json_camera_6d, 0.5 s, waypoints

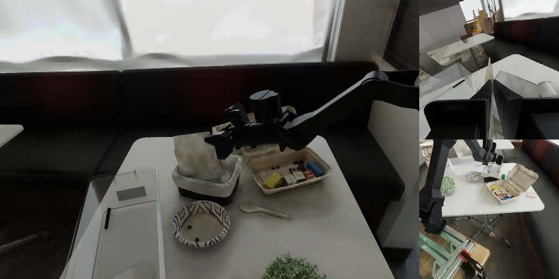R -2 0 730, -88 9 46, 42 -29 86, 1. Camera 596, -7 -83 -56
{"arm": {"position": [-0.002, 0.000, 0.730], "rotation": [-0.206, -0.954, -0.215, 0.425, -0.286, 0.859], "gripper": 0.001}}

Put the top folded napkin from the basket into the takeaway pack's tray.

{"arm": {"position": [0.062, -0.042, 0.684], "rotation": [0.039, -0.993, 0.109, 0.667, 0.107, 0.737], "gripper": 0.000}}
